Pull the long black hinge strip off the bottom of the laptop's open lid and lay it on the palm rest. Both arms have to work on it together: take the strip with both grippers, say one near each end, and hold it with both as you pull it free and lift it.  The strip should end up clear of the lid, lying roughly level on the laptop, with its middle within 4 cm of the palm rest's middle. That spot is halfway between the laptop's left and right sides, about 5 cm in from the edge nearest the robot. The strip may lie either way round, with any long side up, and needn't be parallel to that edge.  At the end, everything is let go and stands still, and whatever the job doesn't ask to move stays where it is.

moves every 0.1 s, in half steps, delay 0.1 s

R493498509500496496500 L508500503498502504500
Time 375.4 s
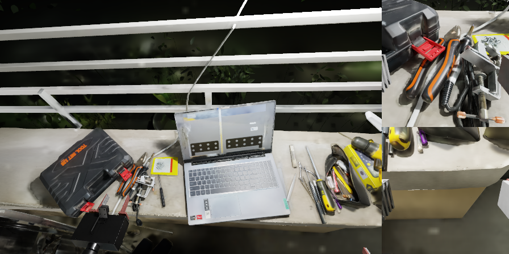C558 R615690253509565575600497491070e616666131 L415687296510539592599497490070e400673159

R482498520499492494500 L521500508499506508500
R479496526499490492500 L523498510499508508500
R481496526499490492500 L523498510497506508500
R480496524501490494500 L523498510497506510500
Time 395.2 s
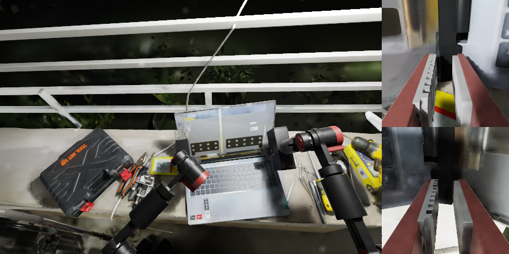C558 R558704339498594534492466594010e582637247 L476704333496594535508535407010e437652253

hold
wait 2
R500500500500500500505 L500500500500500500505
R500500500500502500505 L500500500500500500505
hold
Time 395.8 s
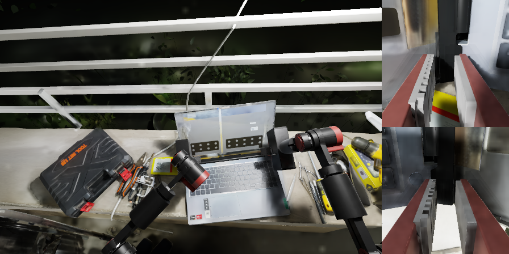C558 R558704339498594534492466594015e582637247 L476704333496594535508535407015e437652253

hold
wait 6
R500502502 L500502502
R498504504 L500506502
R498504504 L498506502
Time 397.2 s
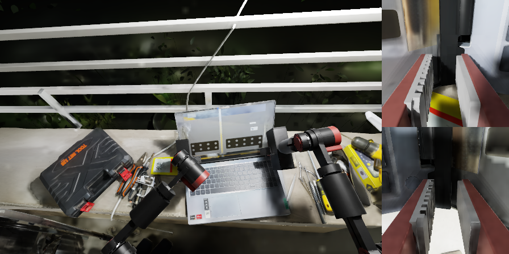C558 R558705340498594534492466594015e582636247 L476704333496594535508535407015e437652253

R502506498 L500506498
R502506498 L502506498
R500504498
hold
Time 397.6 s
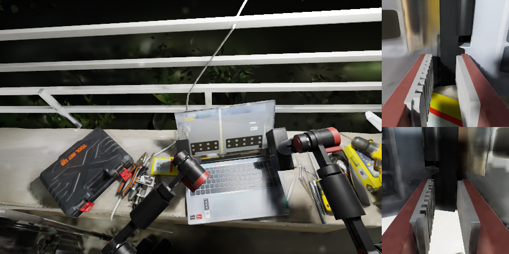C558 R558706339498594534492466594015e582637247 L476705333496593535508536407015e437653253

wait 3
L500502498
L500502496
L502502496
hold
hold
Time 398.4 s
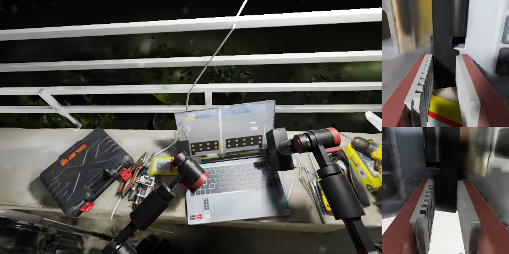C558 R558706339498594534492466594015e582637247 L476705333496594535508535407015e437653253

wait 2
R500498502 L500500498
R500494502 L500500496
R500494502 L500500496
R500496500 L500498498
L500496496
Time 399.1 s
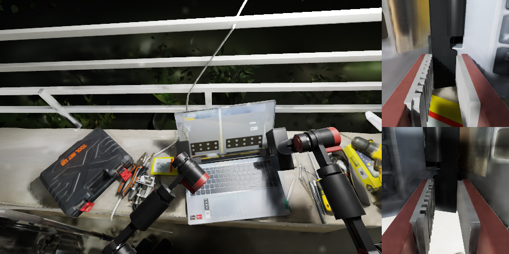C558 R558705339498594533492467594015e582637247 L476705332496594535508535407015e437653253

L500494496
L502494496
L502494498
hold
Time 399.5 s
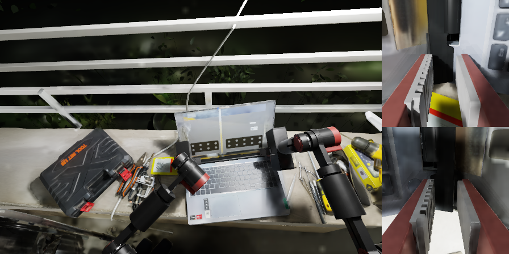C558 R557705340497594534492466594015e582637247 L476704331496594535508535407015e437654252

hold
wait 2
L498496504496500498500
L499494506494500499500
L501494508494500501500
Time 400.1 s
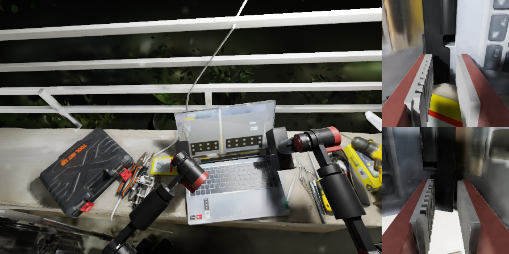C558 R557705340497594534492466594015e582637247 L476704331497594533508533406015e437653253

L501498508494500499500
L501502506
L500506504
L500506502
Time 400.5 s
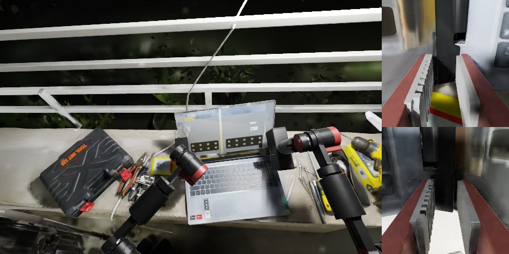C558 R557705340497594534492466594015e582637247 L476704333497595530508530405015e437650255

L498506502
L500506500
L502506498
L502506496
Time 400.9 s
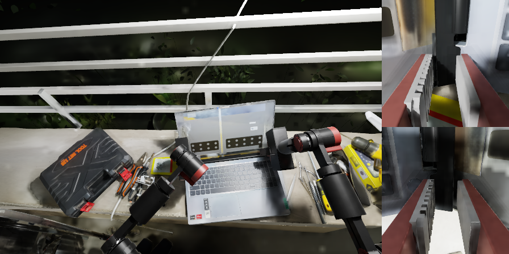C558 R557705340497594534492466594015e582637247 L476705333497595530508530405015e437650255

L502502496
L502502496
hold
hold
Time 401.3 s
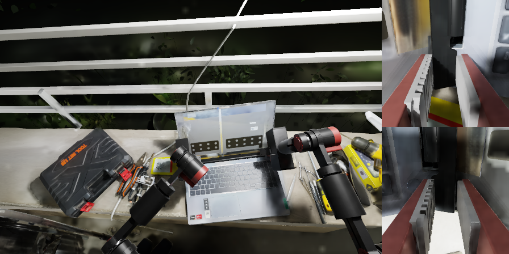C558 R557705340497594534492466594015e582637247 L476705332497595530509530405015e437651255

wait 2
L500500498
L500498496
L500498496
L500498496
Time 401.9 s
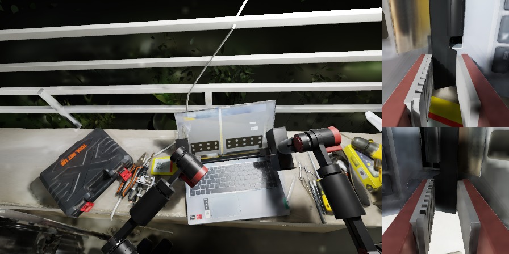C558 R557705340497594534492466594015e582637247 L476705332498595531509531405015e437651254

L502496496
L502496496
hold
L500498498
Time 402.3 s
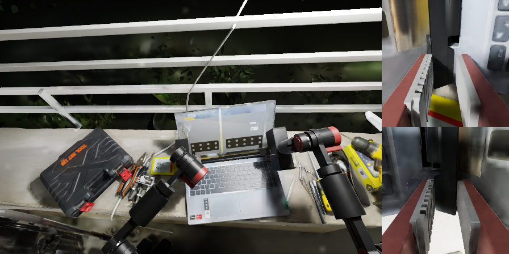C558 R557705340497594534492466594015e582637247 L476704332498595530508531405015e437651254

L500496496
L500496496
hold
hold
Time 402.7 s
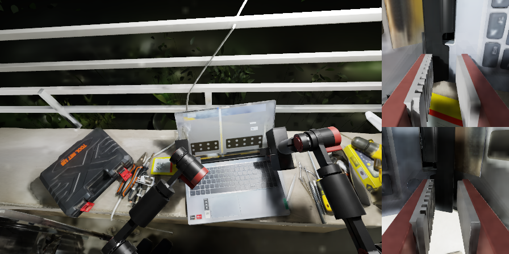C558 R557705340497594534492466594015e582637247 L476704331497595530508530405015e437651254

hold
hold
R500494498512498501500 L498496504
R500488498524500501500 L499492506504500502500
R501498490528500503500 L499494506
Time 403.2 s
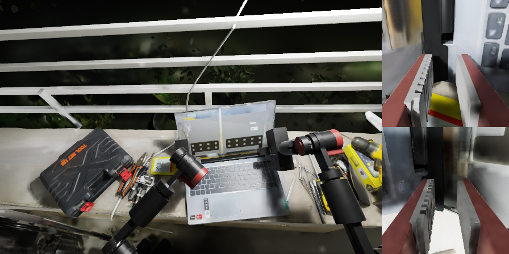C558 R557703340496590543492457590015e583645242 L476704331497595530508531405015e437651254

R503500492530500503500 L499496508504500502500
R503504494520500502500 L501498506
R502506496520500502500 L500500504504500500500
R502506498526500501500 L499502506
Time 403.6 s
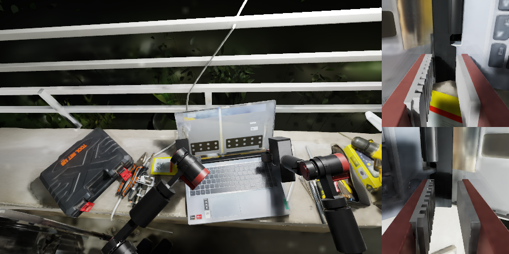C558 R557702340495580559493440580015e585659231 L476703332497594533508533406015e437651254

R500502498518500502500 L498504504
R502508496506500501500 L500504502
R500504500 L500504502
R500506502502500500500 L500504502
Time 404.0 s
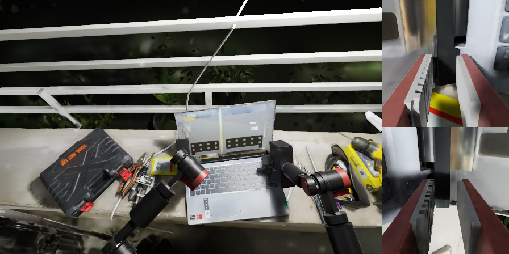C558 R557703339494575565493434575015e586664226 L476704333497594533508534406015e437652254

R500504502 L500504500
R500502502
R500500504
R500500504
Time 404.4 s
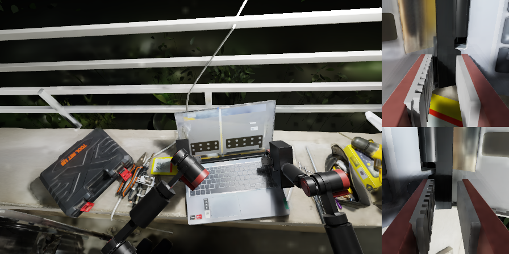C558 R558704339494575566493434575015e587665225 L476704333497594533508534406015e437652254

R499500506
R499500506
R500500504
R500500504
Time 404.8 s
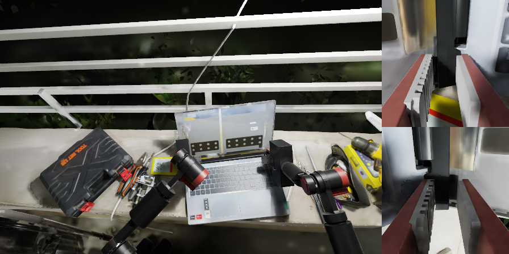C558 R558704340495575566493434575015e587664226 L476704333497594534508534406015e437652254

R501500506
hold
hold
hold
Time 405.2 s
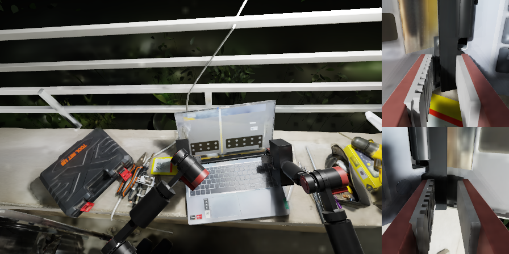C558 R558704341495575566493434575015e587664227 L476704333497594534508534406015e437651254

hold
L500500498496500500500
L502498498490500499500
L502498496484500498500
L500500496482500498500
L500500498488500499500
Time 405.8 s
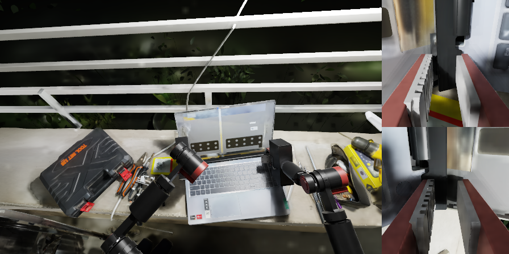C558 R558704341494575566493434575015e587663227 L475705332497597524508524403015e438648257

L502502498494500499500
hold
hold
hold
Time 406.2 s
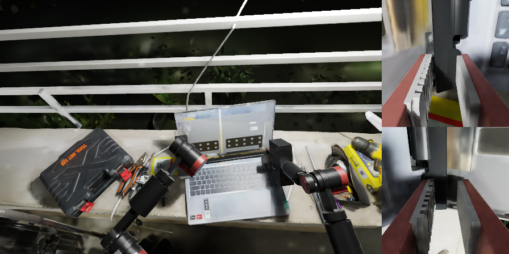C558 R558704341494575566493434575015e587663227 L476705332498598521509522403015e439645258

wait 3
R500498498
R500496496
R500494496498500500500
R500496498
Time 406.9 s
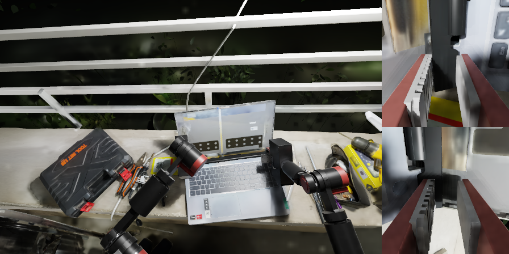C558 R558704340494575565493434575015e586663227 L476705332498598521509522403015e439645258

R500498496492500499509 L500500498498500500485
R499498494486500497509 L500498498498500502485
R500494496486500499500 L500498500500500500491
R500494498492500499500 L500500500500500500495
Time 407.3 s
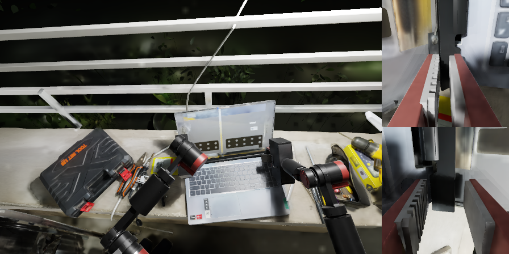C558 R558703340495580559493440580024e586660231 L476704332498598521508521403006e439644259

R500498498490500499500 L500500498500500500495
R500500496484500500500 L500498498500500500495
R500496498488500499500 L500500496
R500498500494500499500 L502500496
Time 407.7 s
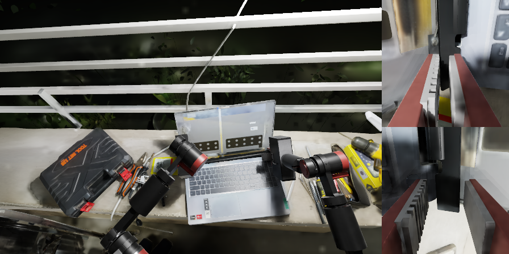C558 R558702339496585552493447585024e585656235 L476704332498598521508522403006e439645258

L500500496
hold
hold
hold
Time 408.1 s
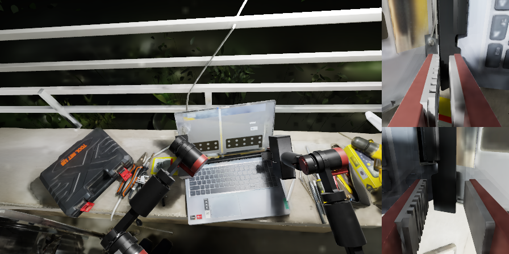C558 R558703339496586551493449586024e585656235 L476704332498598521508521403006e439645258

hold
R500502500510500501500
R498504500520500502500
R500508498518500502500
R502506498508500501500
R502504500504500500500
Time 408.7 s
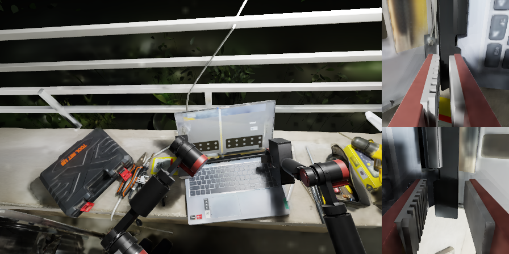C558 R557703339495580560493440580024e585660230 L476704331498598521508521403006e439645258

R500500500502500500476
R500500500500500500476
R500500500500500500486
R500500500500500500488
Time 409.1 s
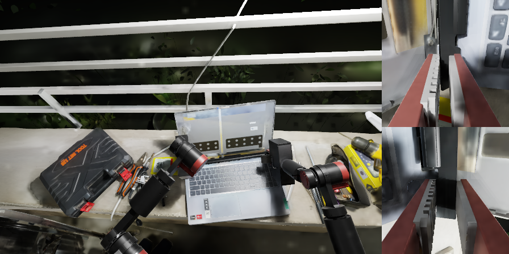C558 R557703339495579561493439579012e586661229 L476704331498598521508521403006e439645258

R500500500500500500488
R500500500500500500488
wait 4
L500498500500500500519
L500498498500500500519
R500498500 L500494500516500502513
R500496500 L500492502532500503500
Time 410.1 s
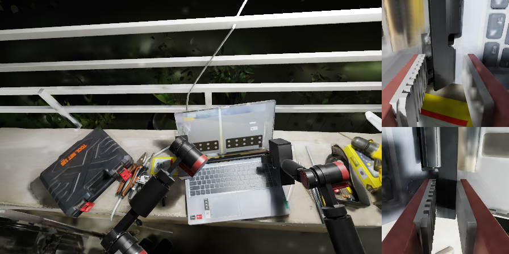C558 R557704339495579561493439579012e586661229 L477703331498596526508526404024e438648256

R500494500 L500494502536500502500
R500494500 L498500500537500504500
L498500502537500504500
R500498500 L498500500537502504500
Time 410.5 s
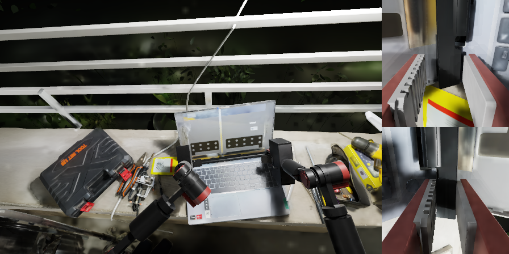C558 R557703339495579561493439579012e586661229 L476702332495585552508552415024e433661246

L498502500537502504500
L498504500539500504500
L498502498522500502500
L498502496
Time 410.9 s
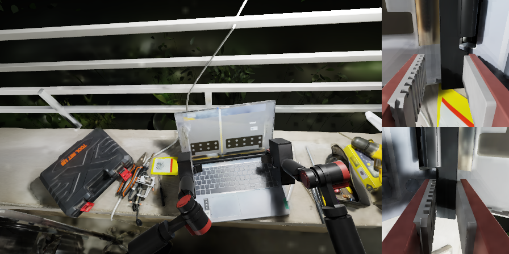C558 R557703339495579561493439579012e586661229 L476703332494572569506570429024e428668239

hold
hold
hold
L500498502502500502494
L500500504504500502494
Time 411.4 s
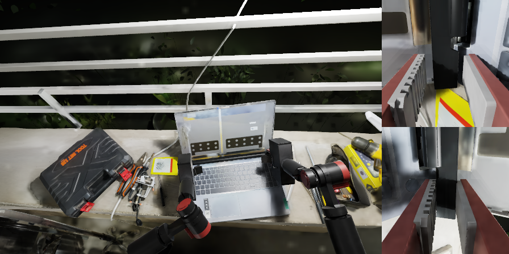C558 R557703339495579561493439579012e586661229 L476703332494571571506571430022e427669238

L498502504
L498504504504500500500
L500502502504500500481
L500500500502500502481
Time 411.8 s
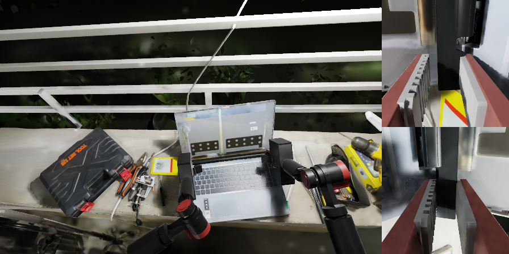C558 R557703339495579561494439579012e586661229 L476703333494569572506573432015e427670237

L500500500500500500488
L500500500500500500489
L502500500500500500489
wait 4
R502488496 L500488496
R501478490 L501478490
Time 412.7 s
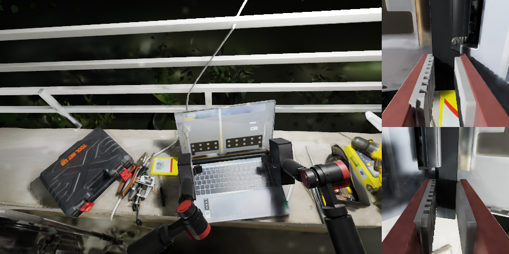C558 R557702339495579561493439579012e586661229 L476703333494568573506573432012e426670237

R501480492 L501482492
R501482490 L501482490
R502480484 L500480484
R502480482 L500480482
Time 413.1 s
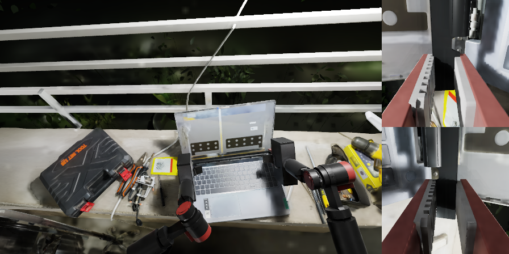C558 R558697336495579561493439579012e586662229 L476698330494568573506573432012e427670237

R502480482 L502480482e514508482
R501484488 L501484486e514506482
R502494496 L501494492
L500500498
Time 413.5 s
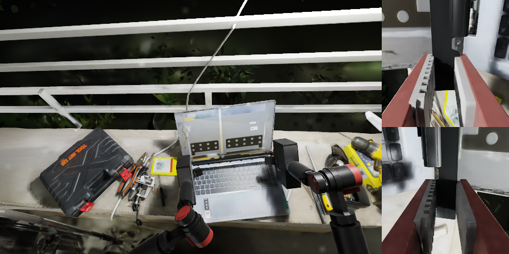C558 R558694334495579561493439579012e586663228 L476695327493568573506573432012e429671235

hold
hold
R501498488 L501498488
R501498476498502500490 L501498476
R503498472 L501498474498500500490
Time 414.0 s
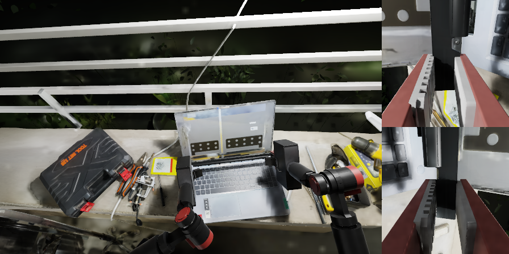C558 R558693331495579561493439579012e586664226 L477694325494568573506573432012e429671233

R503498472498500500490 L503498472
R503498472496500500490 L503498472496500500490
R503498472 L501500472e517508472
R501496474 L501498472e519510468
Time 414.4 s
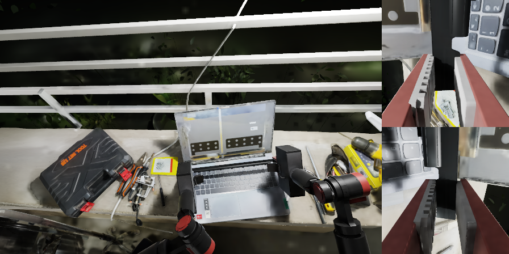C558 R559693325495581559493441580012e587666224 L477693319494570572506572431012e430673230

R502500478 L501500476496500500490
R502500478496500500490 L502502478
R503502474 L503502474496500498490
R503502472496500500490 L503504470
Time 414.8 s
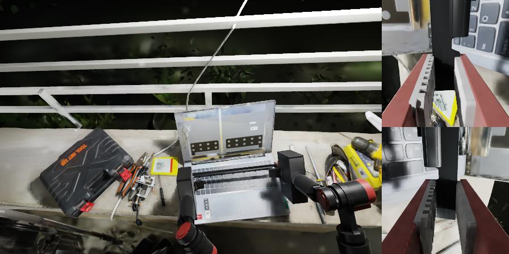C558 R559693321495582558493442581012e587667222 L478693315494571570506570429012e432674226

R503504472 L503504472496500500490e517506468
R503502474496500498490 L501504472e521506466
R503504472 L503502472496500500490
R501502472496502500490 L503502470496500498490
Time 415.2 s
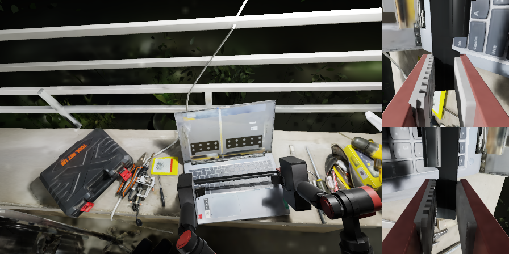C558 R560693314495583555493445583012e587669219 L478694308494573568506568427012e435675220

R502502478 L502502478
R502504480496500500490 L502506478496500500490
R501508476 L501508476e519502468
R503508474496502500490 L501508474496500500490e520504462
